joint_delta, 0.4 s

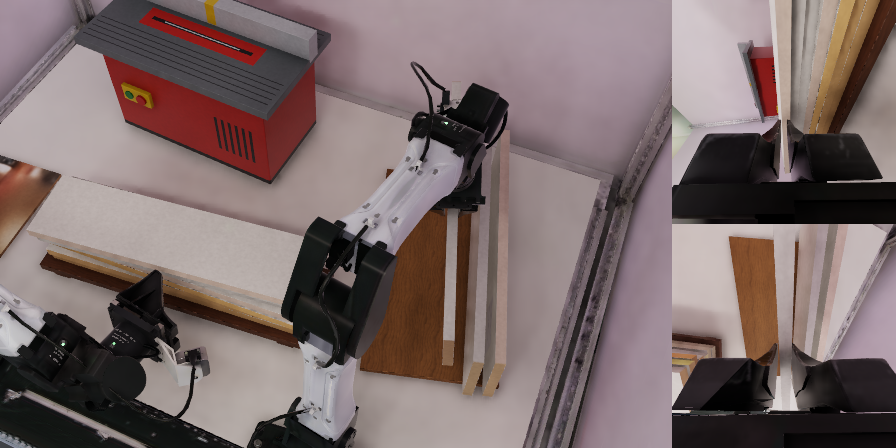R joints -15 96 88 -52 -8 -25, 382 -395 179, 50 2 -86, 20 -97 10, 15. L joints -96 103 47 12 -79 45, 139 -17 134, 96 -23 -13, -13 1 -99, 5. Camera -309 -439 1073, 55 18 -82, 31 -95 0

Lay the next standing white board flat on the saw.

R600393549504631534485 L500500500500500500501
